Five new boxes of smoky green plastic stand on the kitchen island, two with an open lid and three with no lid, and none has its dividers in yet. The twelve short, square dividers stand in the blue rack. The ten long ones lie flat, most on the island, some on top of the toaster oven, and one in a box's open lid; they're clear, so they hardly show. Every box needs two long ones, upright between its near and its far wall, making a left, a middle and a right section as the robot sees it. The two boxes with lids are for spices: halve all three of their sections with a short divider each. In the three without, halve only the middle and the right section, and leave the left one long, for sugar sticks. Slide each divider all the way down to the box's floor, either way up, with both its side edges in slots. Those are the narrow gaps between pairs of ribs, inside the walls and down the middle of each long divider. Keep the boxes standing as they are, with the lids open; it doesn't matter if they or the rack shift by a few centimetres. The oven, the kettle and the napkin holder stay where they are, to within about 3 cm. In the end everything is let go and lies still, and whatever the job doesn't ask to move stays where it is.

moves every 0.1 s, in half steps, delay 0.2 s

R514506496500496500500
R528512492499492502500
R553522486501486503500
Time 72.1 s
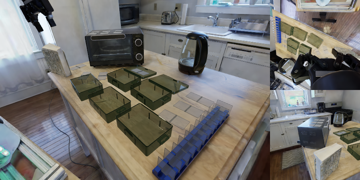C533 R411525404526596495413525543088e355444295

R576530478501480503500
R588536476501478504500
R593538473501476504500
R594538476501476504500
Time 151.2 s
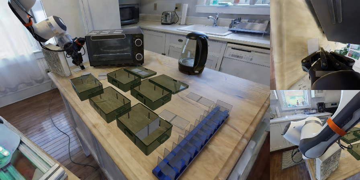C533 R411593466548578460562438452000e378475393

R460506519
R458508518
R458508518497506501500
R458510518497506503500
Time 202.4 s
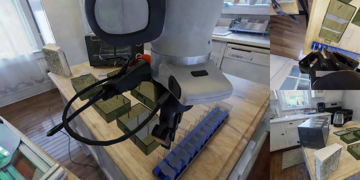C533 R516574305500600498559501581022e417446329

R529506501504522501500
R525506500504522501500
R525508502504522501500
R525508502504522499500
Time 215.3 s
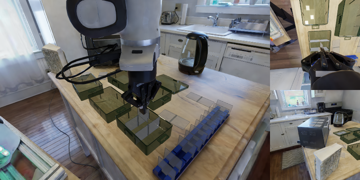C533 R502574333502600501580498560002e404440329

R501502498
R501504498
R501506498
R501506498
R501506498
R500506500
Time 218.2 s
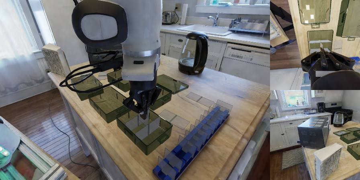C533 R503580333502600501580498560002e408442333

R497514497
R497512497
R497512497
R497510497
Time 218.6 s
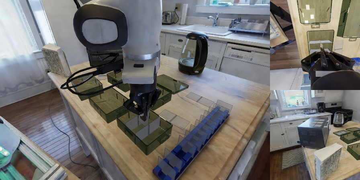C533 R503582334502600501580498560002e409443334

R497510497
R497508495
R497504495
R497502495
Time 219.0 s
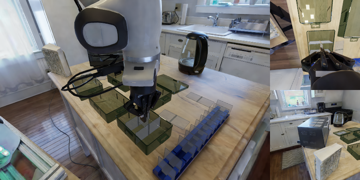C533 R503583334502600501580498560002e410443334

R497500497
R497500497
R497500497
R496500499
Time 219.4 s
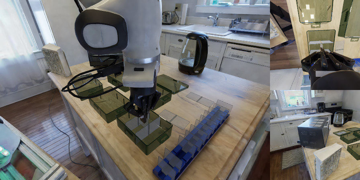C533 R503583333502600501580498560002e410444335

hold
hold
hold
hold
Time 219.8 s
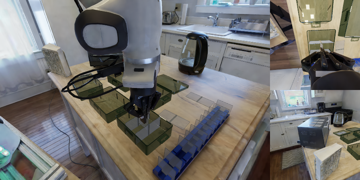C533 R502584333502600501580498560002e410444334

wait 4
R497502501
R497506501
R497510501
R500514500
R501516498
R503518499
R503518497
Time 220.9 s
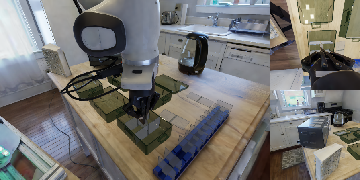C533 R502584333502600502580497560002e410444335

R503518497
R503514497499500502520
R505512497499500502520
R505510497497500501517
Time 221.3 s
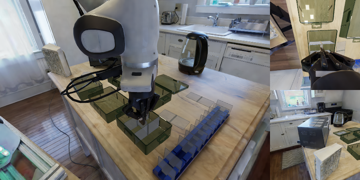C533 R501586333502600502580497560004e411444335

R505508497497500501508
R507508498
R507504498
R508502501
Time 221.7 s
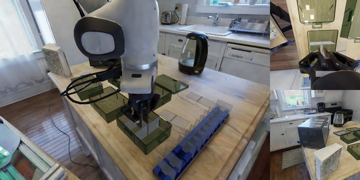C533 R501587333502600502580498560022e412444335

R508500501
R506498502
hold
hold
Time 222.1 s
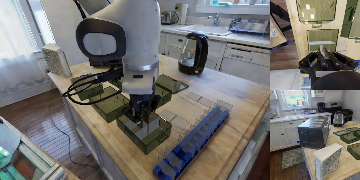C533 R502587333502600501580498560022e412445336

R497488501
R497478501
R498450499
R497422497
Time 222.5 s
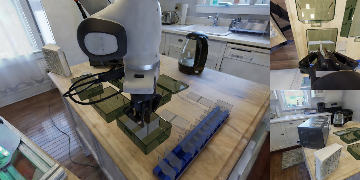C533 R503586333502600501580498560022e412444335

R510412482
R523412468501500503500
R539438450
R552464437499498504500
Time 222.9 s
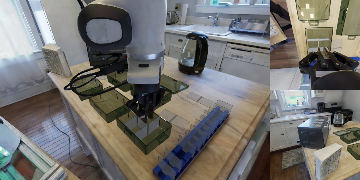C533 R507578332503600501580497560022e410443334

R555486434496494505500
R564500432496494507500
R567510435496494507500
R565512441496496507500
